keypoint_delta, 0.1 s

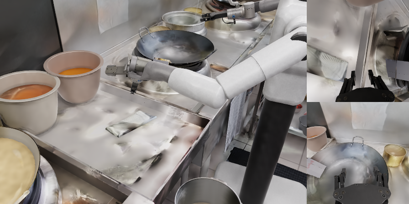R 288 529 1641, -94 24 24, 25 2 97, 70. L -91 691 1131, -17 76 63, 21 -60 78, 34. Camera 875, 0 56 83, 100 0 0

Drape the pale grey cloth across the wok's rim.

R500500500499500495501500504 L491512486491518482483502485
